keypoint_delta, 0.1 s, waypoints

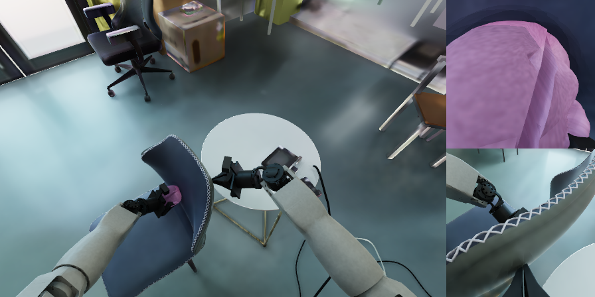R -28 670 358, -88 43 18, 20 0 98, 1. L -231 941 407, 59 64 49, 64 1 -77, 51. Base. Camera 1455, 0 80 59, 100 0 0

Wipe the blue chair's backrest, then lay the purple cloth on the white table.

R500500501500500494501500503 L515500477501500487519500485 B500500499
